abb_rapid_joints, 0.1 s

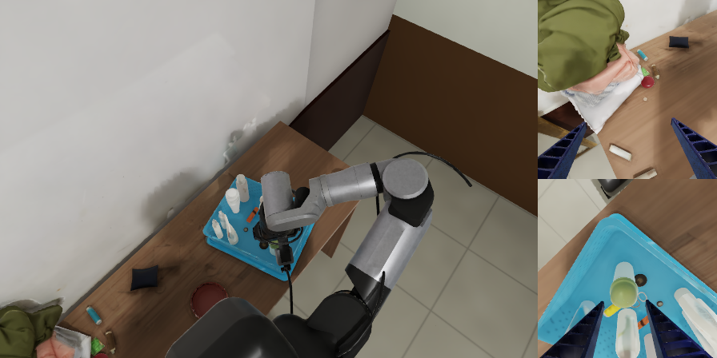R joints -100 -103 93 -134 85 -71 -4, 274 -306 106, 1 0 -100, 54 84 0, 53. L joints 65 51 68 -131 125 53 137, 245 402 204, 73 -35 -59, -43 -90 0, 103. Camera 25 -61 1063, 37 -34 -87, -70 -71 -2
T_ROB_R: MoveAbsJ [-100.1,-102.8,93.4,-134.2,84.7,-70.7,-4.1], vmax, fine, tool0;
T_ROB_R: g_MoveTo 53.3;
T_ROB_L: MoveAbsJ [64.8,51.2,68.3,-130.6,125.5,52.7,137.3], vmax, fine, tool0;
T_ROB_L: g_MoveTo 103.4;

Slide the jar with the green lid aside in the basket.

T_ROB_R: MoveAbsJ [-98.9,-101.9,94.4,-134.3,86.2,-69.4,-3.3], vmax, fine, tool0;
T_ROB_R: g_MoveTo 54.0;
